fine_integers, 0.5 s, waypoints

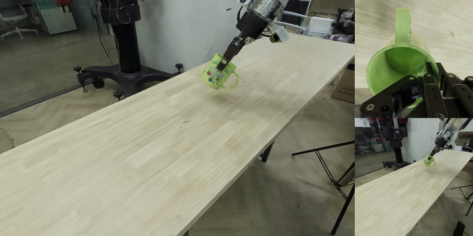R 613 -176 149, 32 44 -84, -41 86 30, 7. Camera 286 338 413, 57 -54 -62, -70 -71 -4
61308,-17580,14947,-4836,26264,5464,683

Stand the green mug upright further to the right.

58957,-28260,13819,-17364,24206,969,7
